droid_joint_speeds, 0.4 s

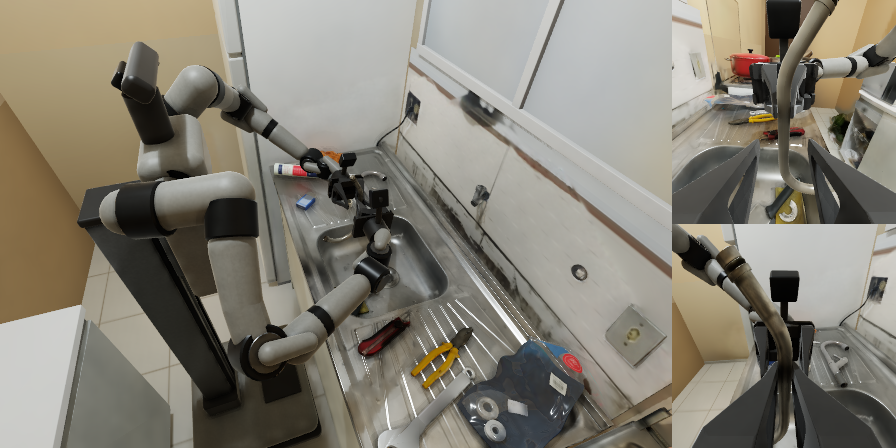R joints -5 50 -22 -118 43 1 -60, 406 -10 239, 0 100 -1, 100 0 -8, 12. L joints -37 52 -66 -92 58 -30 -56, 403 23 211, 0 -100 1, -100 0 9, 45. Camera 127 -670 854, 22 68 -70, 95 -30 0

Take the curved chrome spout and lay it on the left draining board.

[0.00, 0.00, 0.00, 0.00, 0.00, 0.00, 0.00, 1.00, 0.00, -0.07, -0.02, -0.01, -0.06, 0.03, 0.09, 0.50]
